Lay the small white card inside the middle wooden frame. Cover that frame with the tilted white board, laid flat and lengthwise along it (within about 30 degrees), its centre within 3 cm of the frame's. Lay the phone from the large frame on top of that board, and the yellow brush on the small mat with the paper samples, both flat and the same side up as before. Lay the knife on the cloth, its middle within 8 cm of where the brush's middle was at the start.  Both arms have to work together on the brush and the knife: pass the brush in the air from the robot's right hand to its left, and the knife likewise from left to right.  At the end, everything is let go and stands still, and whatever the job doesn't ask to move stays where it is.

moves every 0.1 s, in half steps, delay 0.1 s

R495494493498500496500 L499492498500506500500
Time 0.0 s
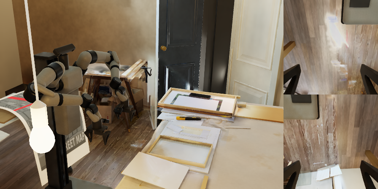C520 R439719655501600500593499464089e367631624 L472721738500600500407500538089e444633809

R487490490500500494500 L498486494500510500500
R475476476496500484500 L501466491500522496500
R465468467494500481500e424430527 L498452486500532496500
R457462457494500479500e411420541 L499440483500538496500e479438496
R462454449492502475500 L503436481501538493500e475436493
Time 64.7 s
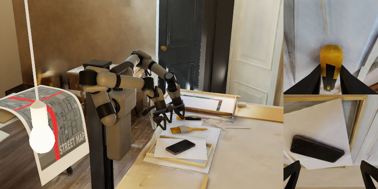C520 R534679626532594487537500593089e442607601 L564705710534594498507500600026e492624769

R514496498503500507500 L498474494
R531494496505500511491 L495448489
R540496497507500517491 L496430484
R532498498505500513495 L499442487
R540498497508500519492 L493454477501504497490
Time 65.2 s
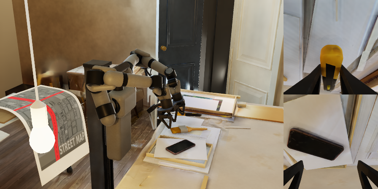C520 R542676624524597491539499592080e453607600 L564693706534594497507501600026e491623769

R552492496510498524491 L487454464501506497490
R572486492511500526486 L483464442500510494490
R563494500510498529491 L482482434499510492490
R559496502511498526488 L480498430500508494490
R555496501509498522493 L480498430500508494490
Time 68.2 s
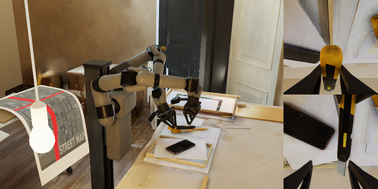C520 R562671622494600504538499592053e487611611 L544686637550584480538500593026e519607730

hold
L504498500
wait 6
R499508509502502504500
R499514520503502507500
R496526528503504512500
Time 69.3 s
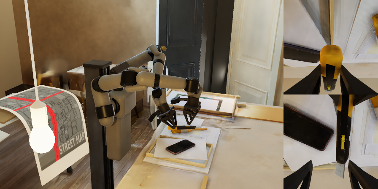C520 R562671624492600506538498592053e488612611 L545685637550584480538500593026e519607730

R496532528503506514500
R494534522503504514500
R492534516502502510500
R491532510e507502512
R493528505e503500514
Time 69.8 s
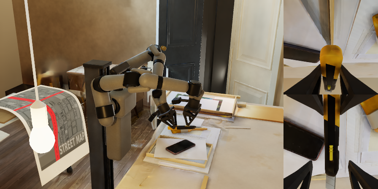C520 R561678629485598509542498591053e490613613 L545685637550584480538500593026e519607730

R495520504
R500506506
R496508502
R496512502
R496516500
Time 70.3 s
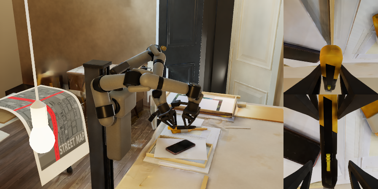C520 R560680631485598510541497591053e491613614 L545685637550584480538500593026e519607730

R495518498
R495516498
R497510497499500503460
R498506496499500503460
R498506496498500501462
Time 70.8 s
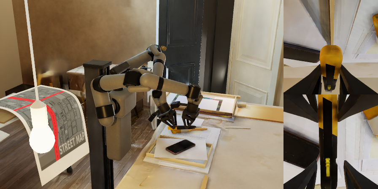C520 R560682630485598509541498591024e491613614 L545685637550584480537500593026e519607730

R499504498498500501477
R499504498498500501477
R499504498498500501477
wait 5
L500502500499500498529
L500502500499500498529
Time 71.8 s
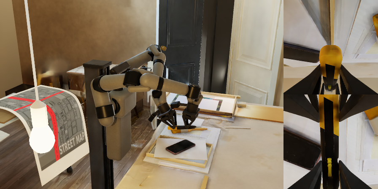C520 R560682630484598509541499591024e491613614 L545685637550584480538500593033e519606730

L500500500500500500521
hold
L491498504
L485494506e479488502
L473482513e464482513
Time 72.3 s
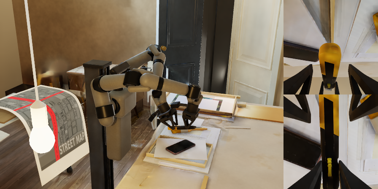C520 R560682630484598508541499591024e491613614 L544684637550584479537501593053e517606731

L463476520
L467478535
L479480543
R494502492502504499490 L502486558
R488504481503508501490 L514494566e443506556
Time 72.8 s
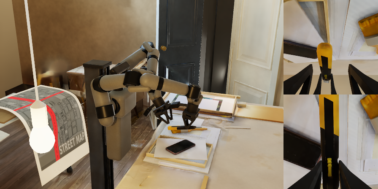C520 R560682631484598509541498591024e490613613 L538679645550584479538501592053e508604739

R474506459503518501490 L527500571e440510555
R468504442503524501490 L528494564
R465502435503526501490 L536492563501498502500
R467500436502528499490 L538500567504498509500
R464502439504528500490 L543500562504500516500
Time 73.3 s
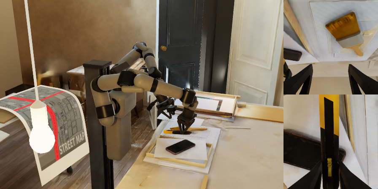C520 R551685617483598512556500583024e483611608 L545679661548586481538499592053e498607751

R463500442506526500490 L543502562506498521500
R465502441506528500490 L540504555506498521500e504506505
R464502439504528500490 L532504547506498519500e510504498
R464502439504528498490 L522504532506500515500
R464502439504528498490e450508468 L513506521505500511500
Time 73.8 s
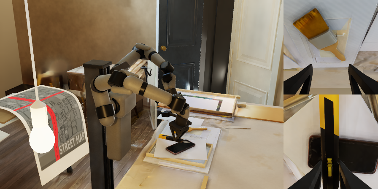C520 R541687602484597518572499570024e473611602 L554679675534593486537500593053e498609754

R464502439504528500490e452512468 L504504509502502506500
R463504435504526500490 L497504503
R461510436503526503490 L496504502
R459510432503528503490 L498502501
R459508432503528503490
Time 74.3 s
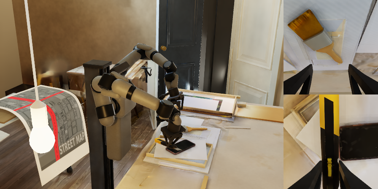C520 R532687588488596523584498554024e463612597 L555679676532594487537500593053e499610754

R461506430503528501490
R462508433503528501490e460520475
R460508434505530502490e462522475
R458510433505528502490
R458510433503526503490
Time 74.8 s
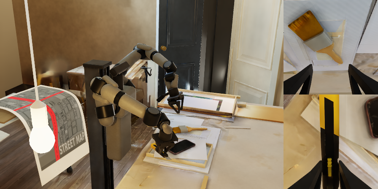C520 R523689573491596528594498534024e455616592 L555679676532594487538500593053e499610754

R461510436503526503490
R458514435505526502490
R461530442508520503490
R464542448510512503490
R470552458512506502490
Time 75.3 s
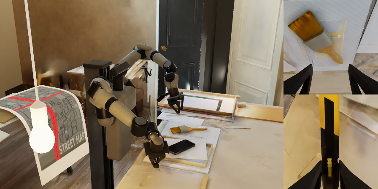C520 R513695558493594533598501519024e454620589 L555679676532594487538500593053e499610754

R479552463513502501490
R484548476509502501490
R488544486
R498528496
R500516494
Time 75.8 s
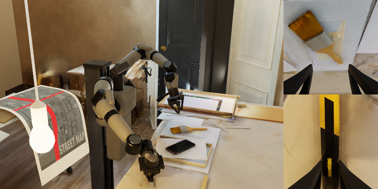C520 R510705553493592539599500517024e458627584 L555679676532594487538500593053e499610754

R500506496500500500527
R498504496500500500527
R500502496500500500524
R500500496500502500506
R500480496495502498500
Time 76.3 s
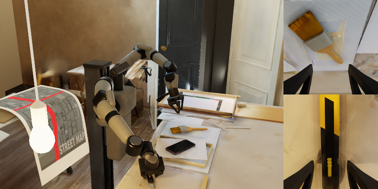C520 R510705553493592539598500517049e458627585 L555679676532594487538500593053e499610754

R498462496490500497500
R501444497488500496500
R497444493486502497500
R495452493487502499500
R496462495488502498500
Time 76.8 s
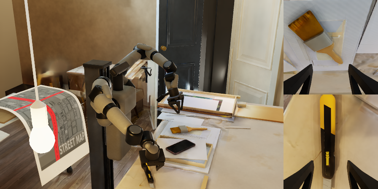C520 R511694553496595531598499518049e454622587 L555679676532594487538500593053e499610754

R494470496491502499500
R494484496
R494486496
R495488498496502502500
R497486497
